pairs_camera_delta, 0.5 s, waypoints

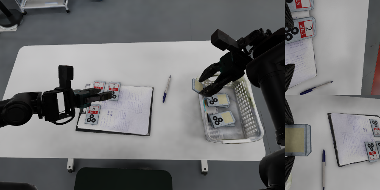R 215 -28 747, -52 45 73, 18 -77 61, 57. L -152 -14 850, 57 -20 80, 82 15 -55, 64. Camera 858, -7 -41 -91

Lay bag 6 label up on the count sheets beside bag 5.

R: position x=-87 y=+2 z=-32 rotation rx=-5.3 ry=-17.7 rz=+11.4 grip=-15 | L: position x=+38 y=+9 z=-51 rotation rx=+10.3 ry=+19.2 rz=-1.0 grip=-1
